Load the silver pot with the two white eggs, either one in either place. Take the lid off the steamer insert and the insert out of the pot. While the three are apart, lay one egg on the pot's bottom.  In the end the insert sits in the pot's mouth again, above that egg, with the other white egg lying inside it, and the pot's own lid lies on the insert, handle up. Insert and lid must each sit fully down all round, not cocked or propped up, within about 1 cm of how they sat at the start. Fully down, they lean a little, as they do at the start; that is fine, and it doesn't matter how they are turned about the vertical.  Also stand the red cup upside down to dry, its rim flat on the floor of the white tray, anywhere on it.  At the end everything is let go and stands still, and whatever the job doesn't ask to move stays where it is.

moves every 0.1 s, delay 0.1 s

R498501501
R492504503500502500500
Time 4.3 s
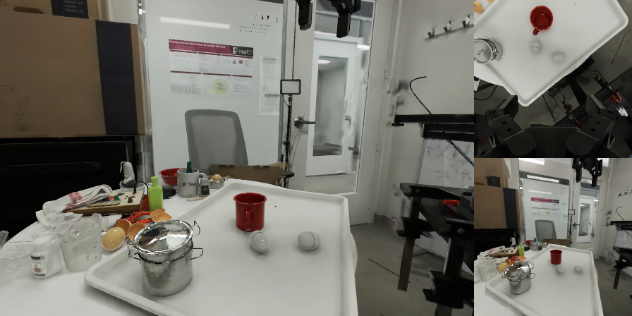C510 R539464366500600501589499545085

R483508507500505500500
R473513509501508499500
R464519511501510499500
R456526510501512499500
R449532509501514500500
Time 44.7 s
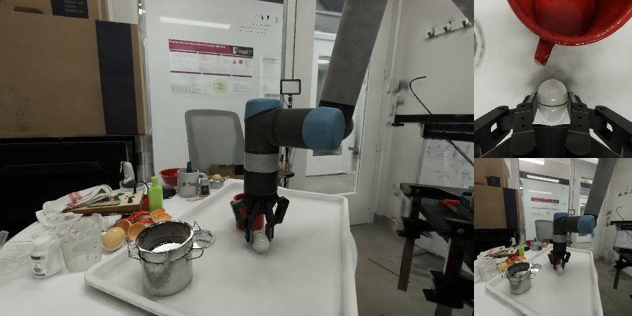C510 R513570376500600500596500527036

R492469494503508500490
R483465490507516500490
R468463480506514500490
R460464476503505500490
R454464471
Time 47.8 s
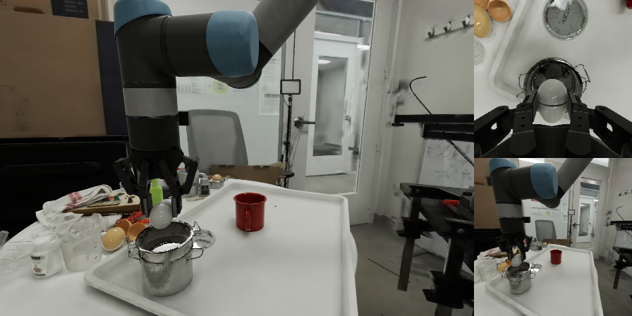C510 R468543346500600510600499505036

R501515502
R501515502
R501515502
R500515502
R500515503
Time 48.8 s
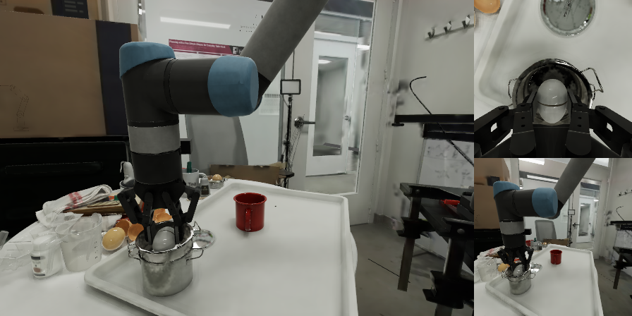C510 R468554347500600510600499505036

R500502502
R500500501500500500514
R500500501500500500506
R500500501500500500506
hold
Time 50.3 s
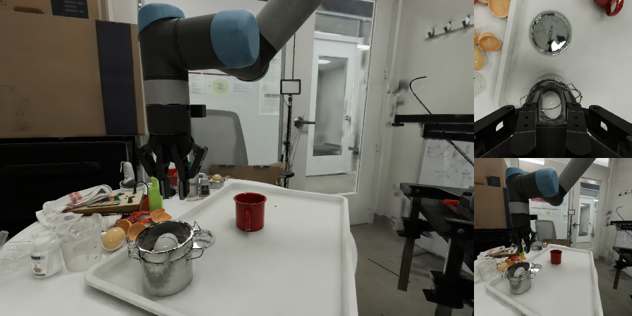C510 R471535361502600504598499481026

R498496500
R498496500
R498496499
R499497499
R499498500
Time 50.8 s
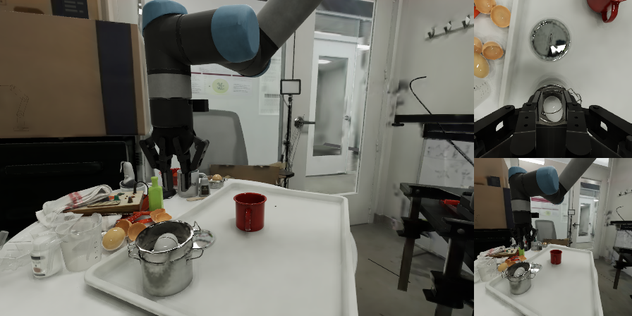C510 R471534361501600504598500481026

hold
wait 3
R500519515499502500500
R502562548497509501500
R511601575496514501500
R517596568496514501500
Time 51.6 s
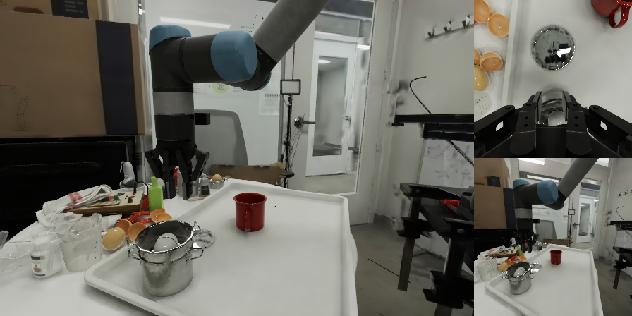C510 R471552375500600502596501472026

R513553535498507500500
R506516509
R502503500
R502503500
R502503500
R502503500
R501502500
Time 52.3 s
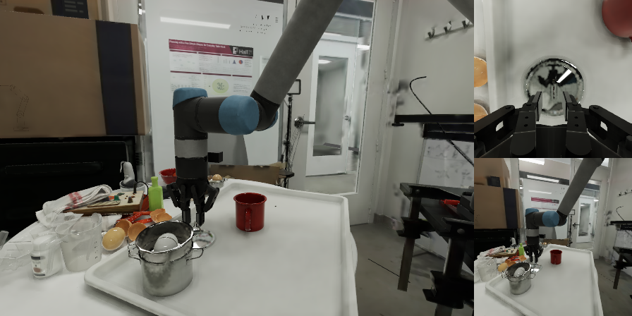C510 R473564384500600500594500466026

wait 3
R501505500500504500500
R501509500500508500500
R501512500500511500500
R500512500500511500500
R500512500500507500500
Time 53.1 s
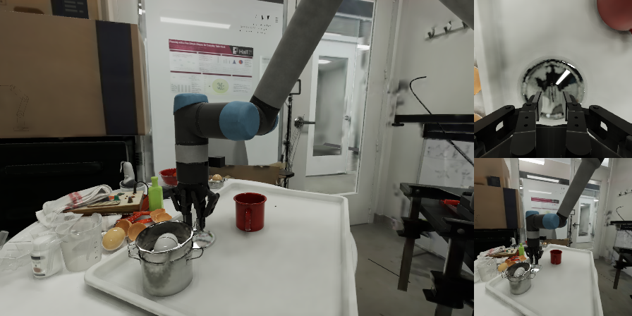C510 R474568384500600500590500456026

R500512500
R500509500
R499507501
R499503501500500500474
R499501501500500500474
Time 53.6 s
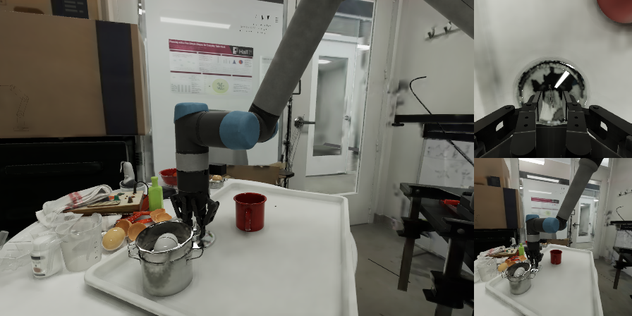C510 R474572384500600500589500454024

R499499500500500500476
R499498500500500500492
R499498500
R500497500
R499485501
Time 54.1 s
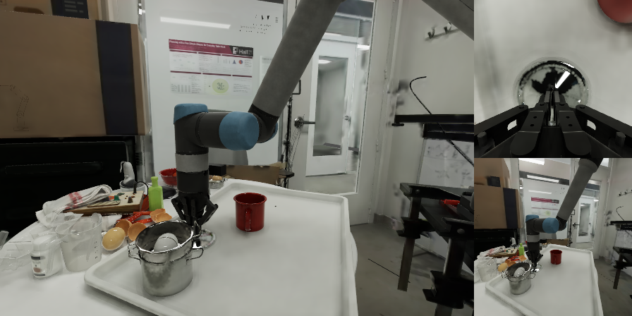C510 R474572384500600499589499454003

R499473501
R499460500
R499456500
R499453500
R499454500
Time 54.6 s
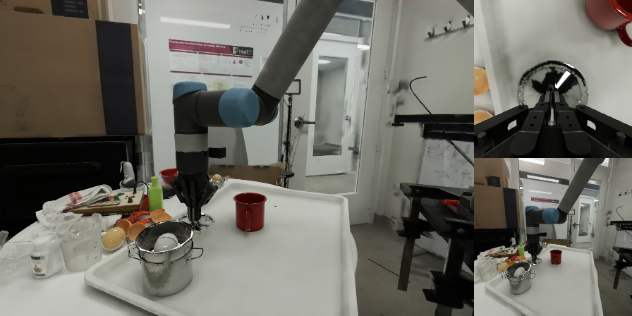C510 R474559384501600499589499454003

R498456490502491500497
R496458481503483500497
R496473483502485500497
R497486492501494500497
R499497499
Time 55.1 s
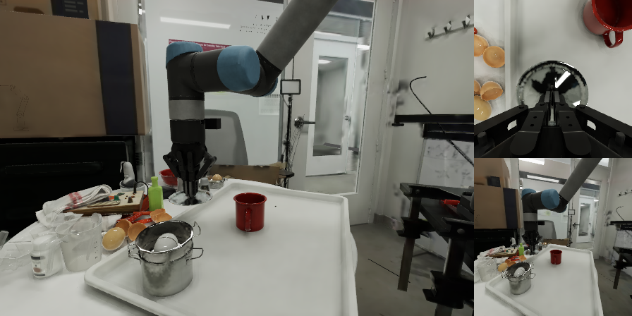C510 R473543380501600502595500467003

R499497499
R499498499
R499498499
R499498499
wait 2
R494499479501490500497
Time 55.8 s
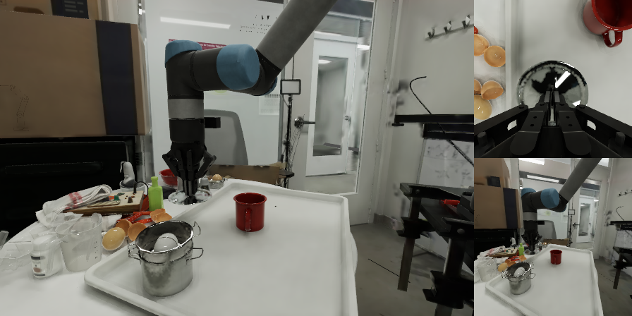C510 R473543379501600502595500467003

R485498433504468499497
R481497392507448497497
R486497398507452497497
R495499445504474498497
R499500486501493500497
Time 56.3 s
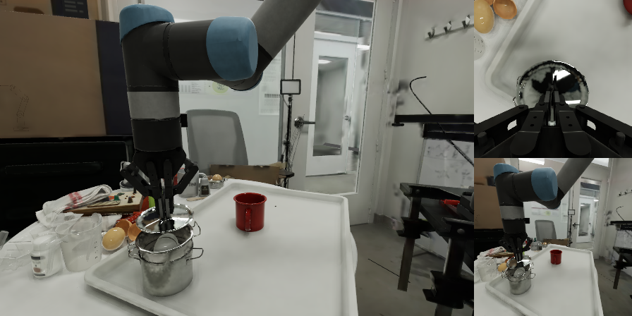C510 R468542347501600510598497520003

R501500501
hold
hold
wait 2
R500506501
R500511500
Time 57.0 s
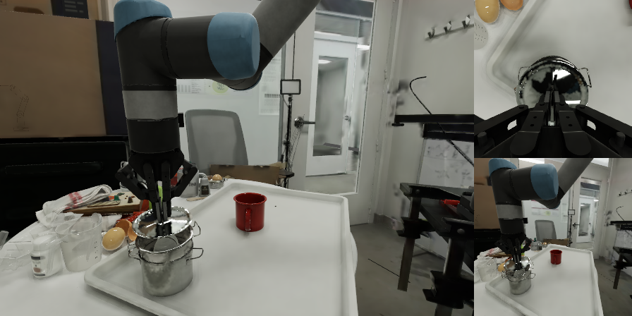C510 R468542346500599510597498523003

R500515500
R501516500
R501514500
R501512500
R501507500
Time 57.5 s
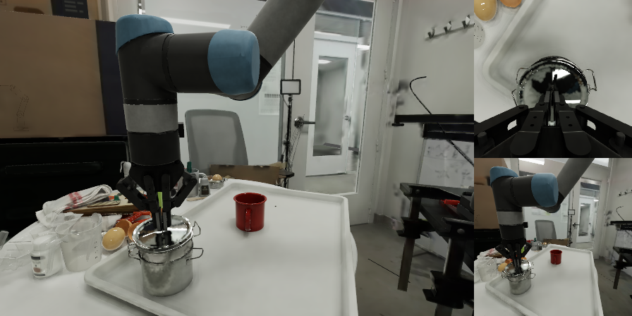C510 R468547346500599510597498523003

R502506500
R502504500500500499523
R501503500500500499523
R501503500500500499523
R501503499499500499509
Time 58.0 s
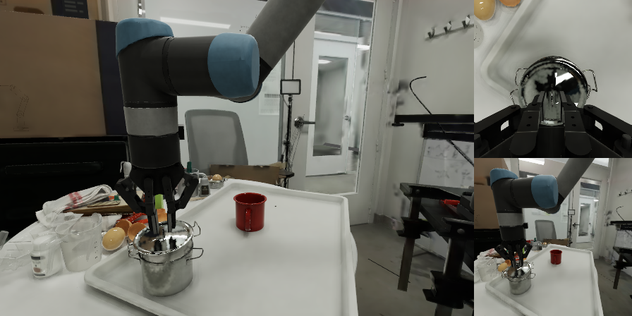C510 R468548346500599510597498523021

R501494499
R500485500
R507472508508503501508
R514466515516507502508
R527461526522509502507
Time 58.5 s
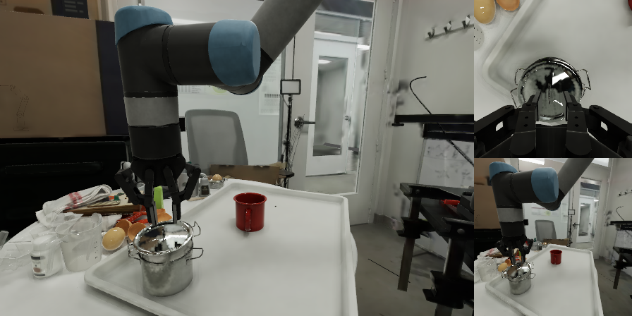C510 R470542347501599515598496521030

R534462531522509502500
R525474522514505501500
R510488508506502501500
R499497499
R499498499
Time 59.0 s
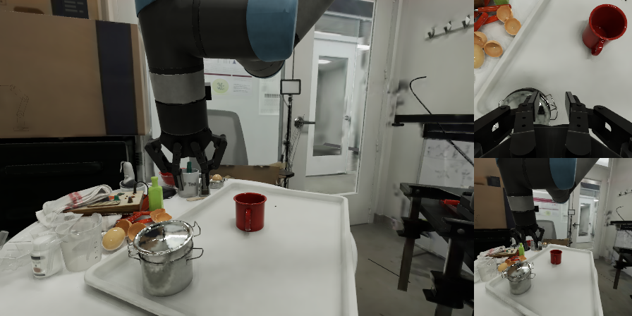C510 R480532356501593536599495510034

R499498499
R499498499
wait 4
R501503503501501500500
R504512510504502500500
R510525519509503500500
R517536527513504501500
R525542532516506501500
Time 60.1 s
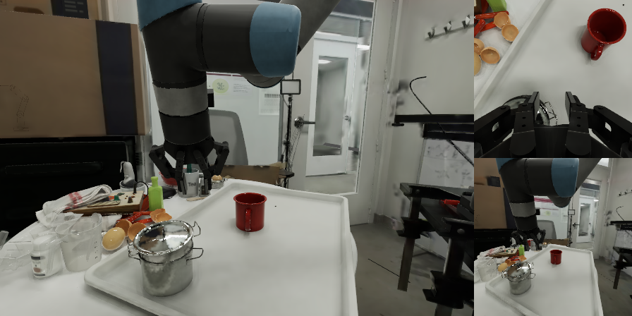C510 R482538362501589545600496507034

R532542534518507501500
R538539534519507500500
R543533531519507501500
R544527526517507501500
R542520520515507501500
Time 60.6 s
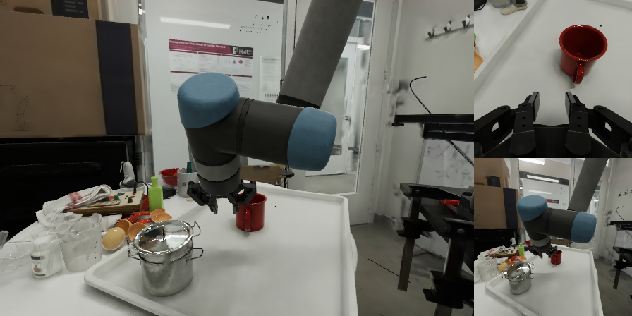C510 R496552375503574567600498497034

R535513515511505500500
R524508509507503500500
R512505504503501499500
R505504501
R503503501
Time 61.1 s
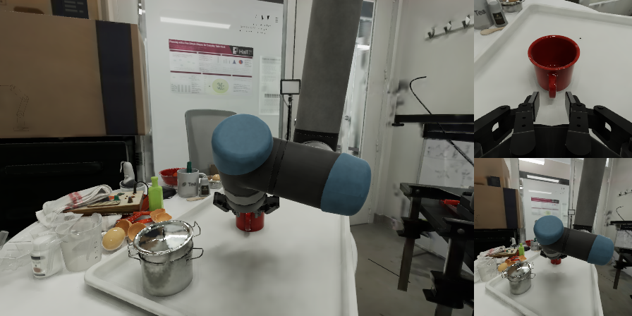C510 R506556380507564576600500491034

R503503500
R502503500
R502502500
hold
hold
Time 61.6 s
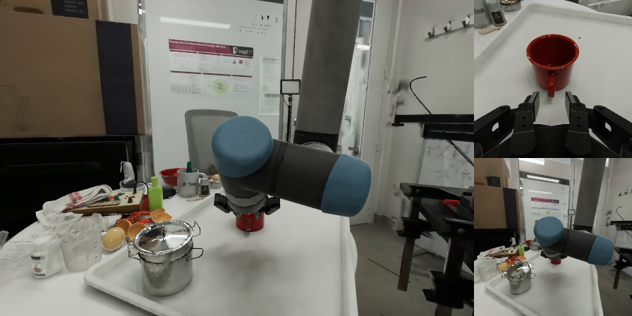C510 R507556380507564576600500491034

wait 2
R500504505
R500508509500501500500
R500511512
R500511511500502500500
R500510511
R500510512500502501500
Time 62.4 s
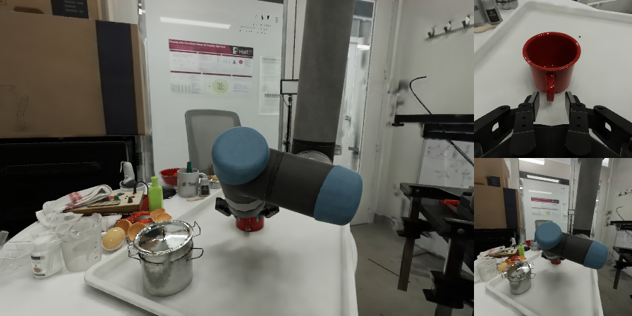C510 R507561385509564576599499489034

R500510512
R500511512
R499512509500501500500
R499513506
R499511503
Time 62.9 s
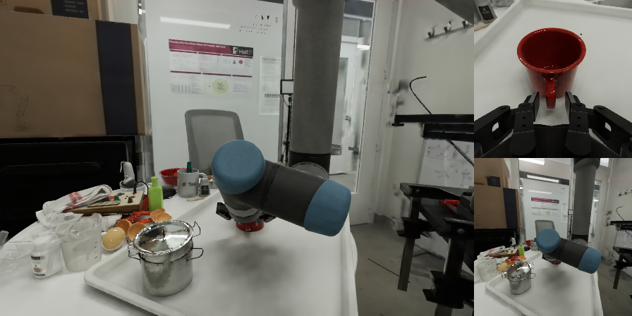C510 R507565389510564576599500488034

R500508501
R499503501500501500466
R499500500500501500466
R499499500500500500469
R499498500500500501485
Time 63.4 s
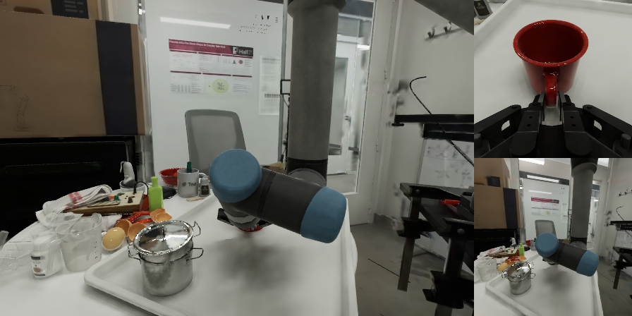C510 R507568389511564576599499486011

R498497500500500501489
R499497500500500500489
R499495500500500500489
R499492500
R499486500492500502490
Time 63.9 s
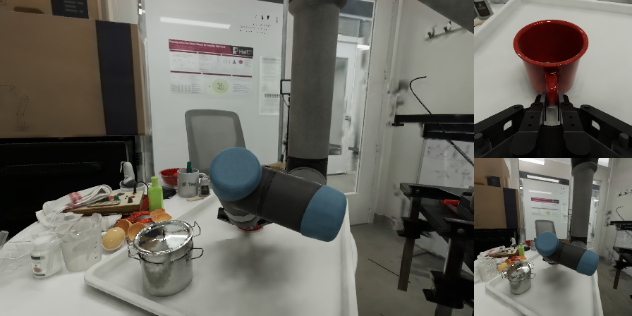C510 R507567389511564576599500486011

R499481499485500503490
R499477500479500504490
R500478500480500503490
R500479502479500503490
R500480502480500504490
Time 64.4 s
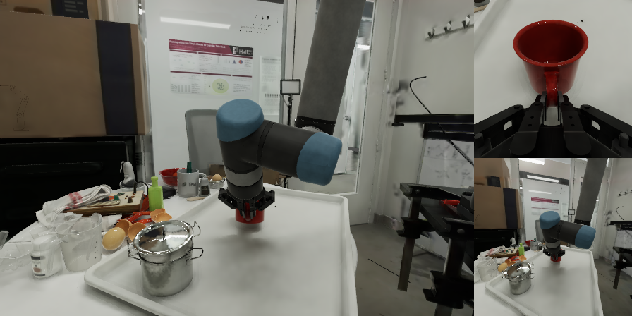C510 R507559389508582557599499486011

R500480503479500504490
R501481503480500504490
R501482504479500503490
R500483505480500504490
R500484507479500504490
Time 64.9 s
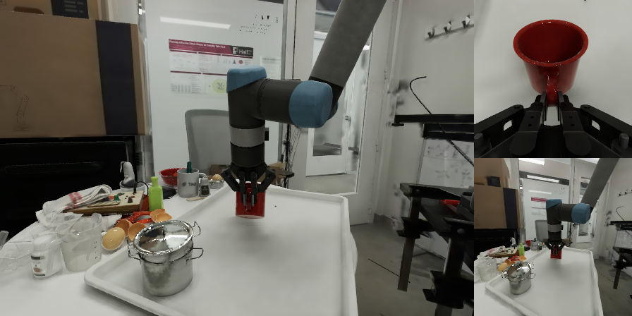C510 R508552390504596527599499486011

R500484507480500504490
R500485508479500504490
R500486508480500504490
R499491506487500503490
R499495503495500501490
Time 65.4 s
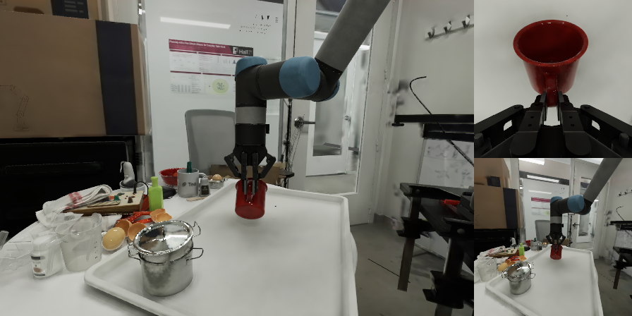C510 R508546393499600492599500486011

R499498501
R499498501
hold
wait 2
R500501502493499502490
R500502505485499503490
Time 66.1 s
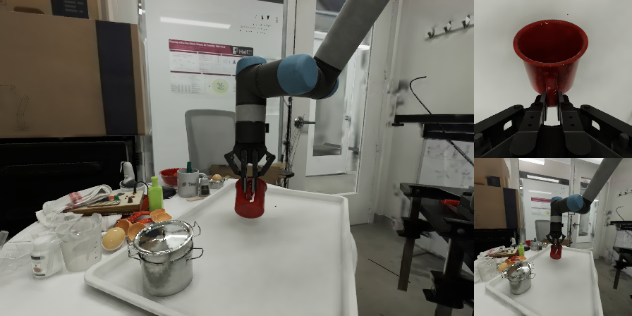C510 R508545393499600490599500487011

R501503508479500504490
R501504509479501503490
R502507509479500503490
R502508510479500503490
R503510510479500503490
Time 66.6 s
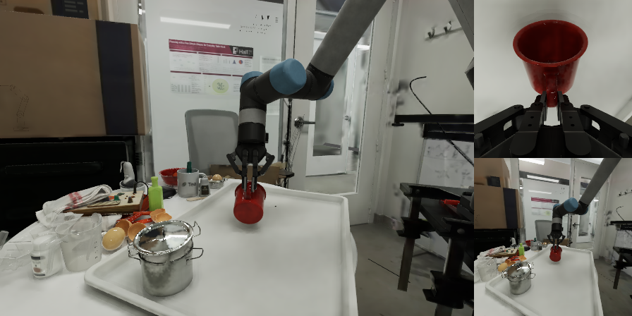C510 R508547397494591458599500487011

R503510510479500503490
R502510506486500502490
R501508503494500501490
R501506500
R501504500
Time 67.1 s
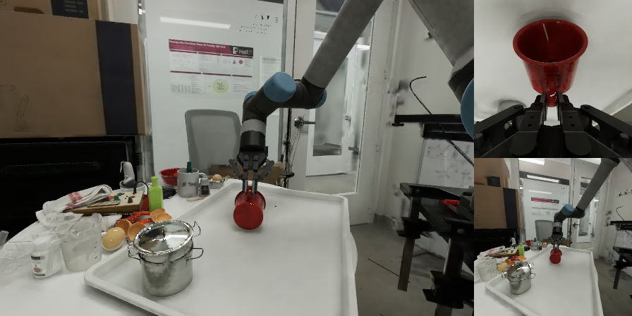C510 R508550400492582443599500487011

R501504499499501500514
R501503499499501500512
R502503500508500498512
R501501501517500497500
R501500501523500496500
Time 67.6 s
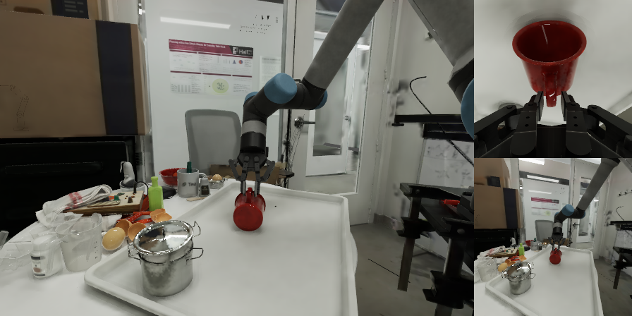C510 R509551400494586450599500487023

R500498501522500497500
R500498501522500496500
R500498502522500497500
R500498501523500497500
R500498501523500497500
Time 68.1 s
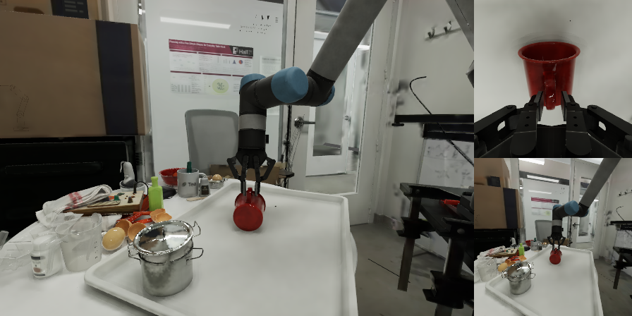C510 R509551401498598480599500487023

R499498501523500496500
R499498502522500496500
R500498501522500497500
R500499501522500497500
R500501500522500497500
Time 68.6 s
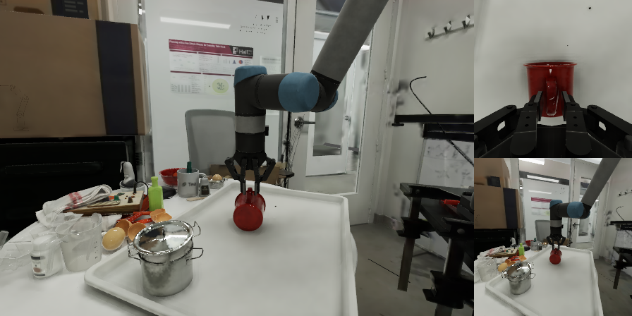C510 R509550402502598520599500487023

R500501500522500496500
R501502500522500496500
R501502500522500496500
R501502500522500496500
R501502500522500497500
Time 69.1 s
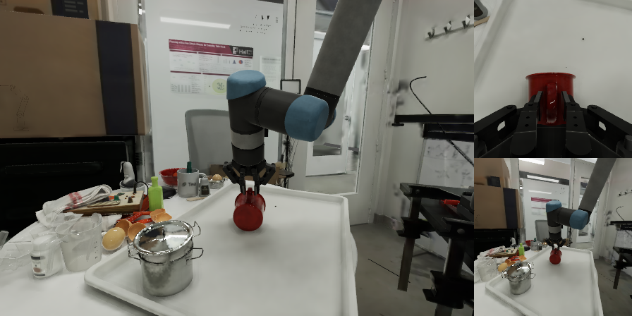C510 R509550403507586550599500487023

R501503500517500497500
R501504499512500498500
R500502499505500499477
R500501499502500500477
R500500499500500500479
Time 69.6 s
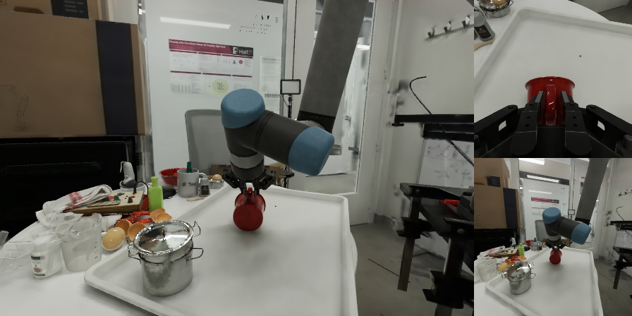C510 R509551403509574567599500487011

R500499499500500500488
R500499499500500500488
R500498499499500500488
R500493500
R500487500
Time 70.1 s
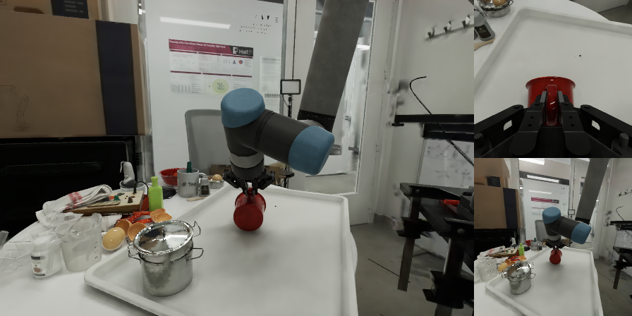C510 R509550403509574566599500487011

R500478505492500502490
R501472509484500503490
R501478508486500503490
R501490503494500501490
hold
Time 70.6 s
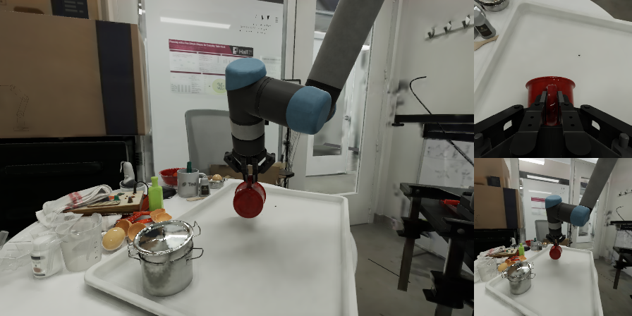C510 R509542405508583555599500487011

hold
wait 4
R500499505493500501490
R501499508485500503490
R501500511479500504490
R501501511479500504490
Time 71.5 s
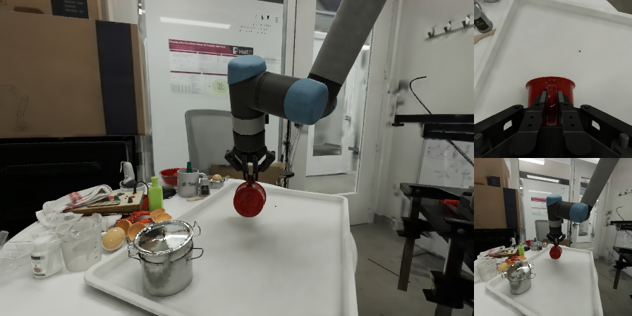C510 R510542407506591542599500487011

R501503511479500503490
R502504511479500503490
R502506510479500504490
R501506511480500504490
R501508510480500504490
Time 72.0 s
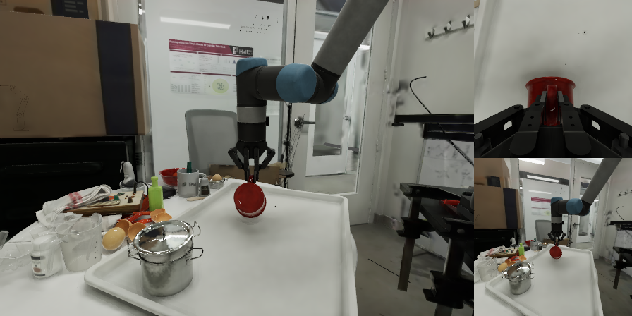C510 R510545411501600509599500487011

R501510509479500503490
R502511508479501503490
R501511508479501503490
R501512507479500503490
R501513506478500504490
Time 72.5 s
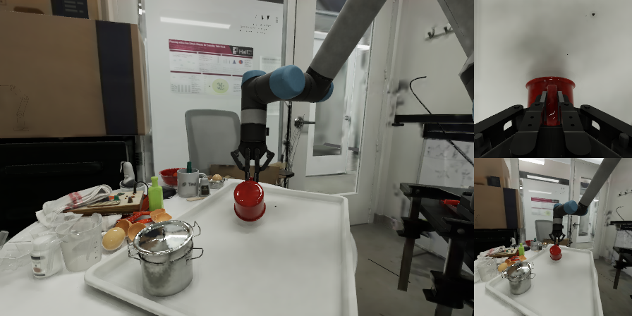C510 R510548415497598480599500487011

R502514506478500504490
R502514506479500504490
R501515505479500503490
R501516503479500503490
R501517502479500503490
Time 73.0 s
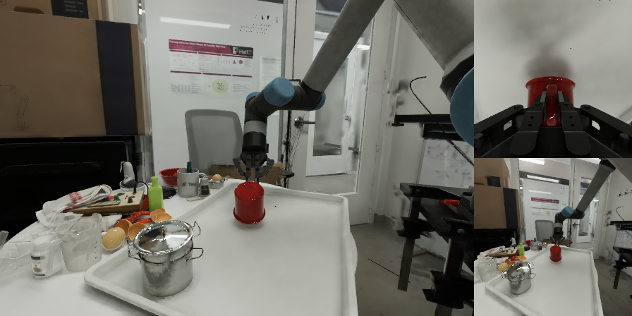C510 R511554417493583445599500487011

R501518502480500503490
R500513501486501502490
R500513501486501502490
R500513500485500502490
R501513501486500502490
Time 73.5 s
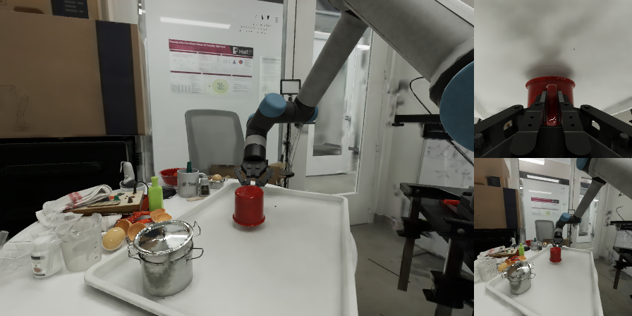C510 R511559418490568428599500487011

R501512500493500501490
R501513500
R500512500
R500509499
R500505499
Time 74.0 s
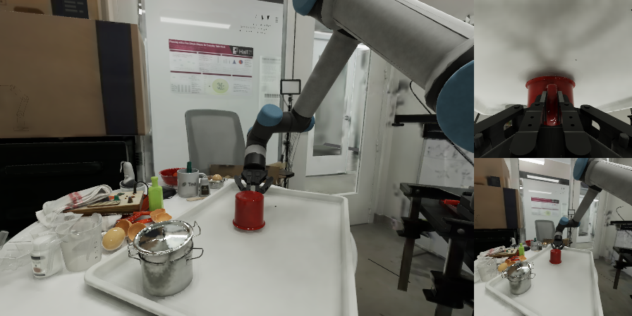C510 R511564418490562422599500487011

R500505499
R500504499500500500529
R500504499500500500529
R500503499500500500529
R500502499499500500517
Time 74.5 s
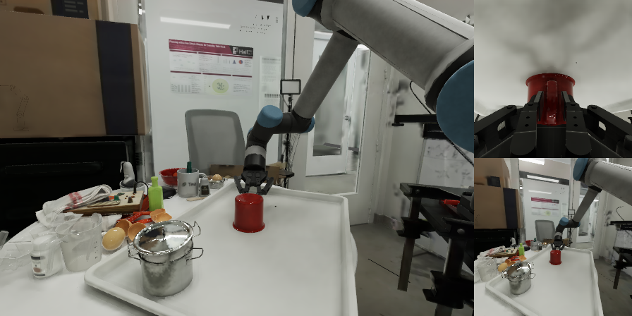C510 R511564418490562422599500487030

R501493506
R502484513
R505469526500500500540
R506459534501500500540
R506455536501500500540
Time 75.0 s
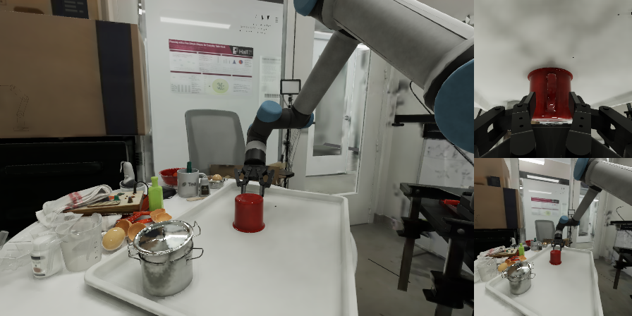C510 R512556425490561421599500487055

R505459533501501500530
R503475520500501500516
R502488510
R501497502
R501498502
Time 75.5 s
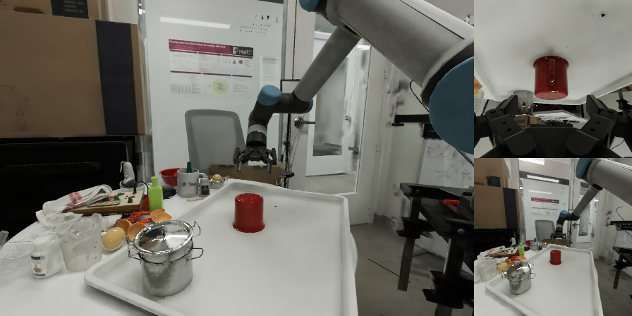C510 R513546433490561421599499486084

R500498502
R500498501
hold
hold
hold
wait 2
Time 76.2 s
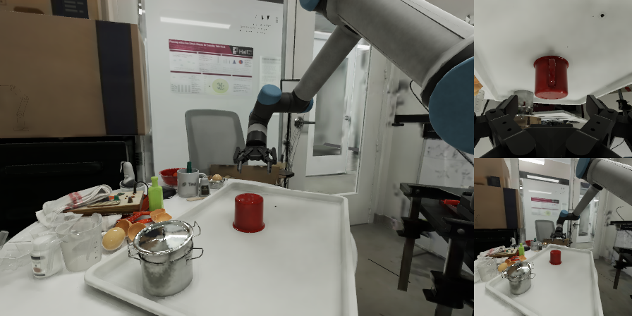C510 R513546434489561422599500486084

hold
hold
hold
hold
hold
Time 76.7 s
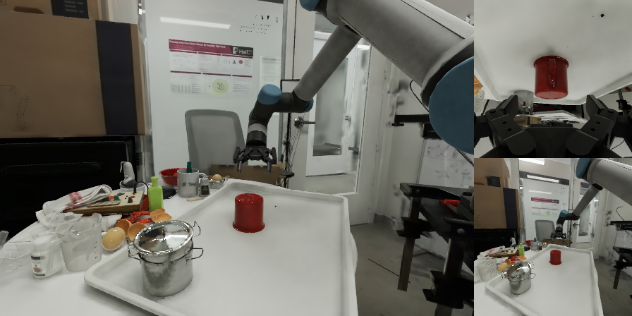C510 R513546434489561422599500486084

hold
hold
hold
hold
